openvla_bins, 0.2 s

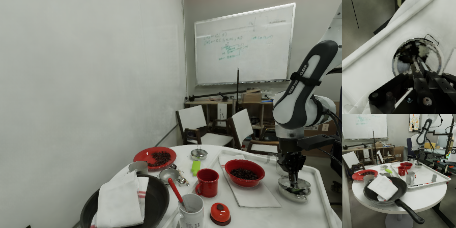R 477 252 610, 10 99 2, -95 11 -29, 3. Camera 497, -7 -97 -24

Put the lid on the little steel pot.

128 128 128 128 128 128 1
